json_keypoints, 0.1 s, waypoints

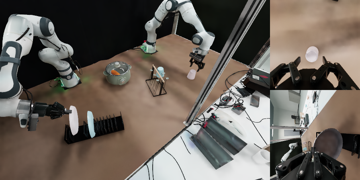R 584 -639 275, 29 81 -52, -17 -49 -86, 5. L 654 529 106, -1 -12 -99, -100 10 0, 87. Camera 1164 -592 913, -56 41 -72, 59 80 0
{"right": {"points": [549.6, -736.2, 336.9, 586.6, -633.3, 286.0, 582.2, -645.6, 264.2]}, "left": {"points": [656.1, 543.3, 224.7, 600.9, 534.5, 105.7, 707.7, 524.1, 105.3]}}

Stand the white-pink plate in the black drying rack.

{"right": {"points": [554.1, -732.7, 258.3, 591.8, -627.2, 214.1, 588.8, -635.6, 196.2]}, "left": {"points": [658.0, 542.2, 184.7, 602.5, 532.9, 65.9, 709.4, 523.3, 65.1]}}
